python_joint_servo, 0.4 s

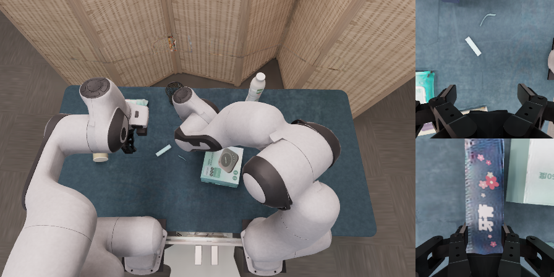R joints 10 17 24 -130 -20 138 100, 429 24 86, -2 -15 -99, -99 10 1, 41. L joints 1 -40 -1 -154 -1 114 45, 328 251 293, -1 0 -100, -100 -2 1, 85. Camera 28 -9 1103, 35 0 -94, 1 -100 1
right.servo_j([0.181, 0.291, 0.415, -2.267, -0.344, 2.405, 1.743])
right.gripper.move(0.041)
left.servo_j([0.019, -0.705, -0.009, -2.696, -0.010, 1.981, 0.785])
left.gripper.move(0.085)

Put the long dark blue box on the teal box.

right.servo_j([0.141, 0.034, 0.438, -2.361, -0.165, 2.294, 1.616])
right.gripper.move(0.001)
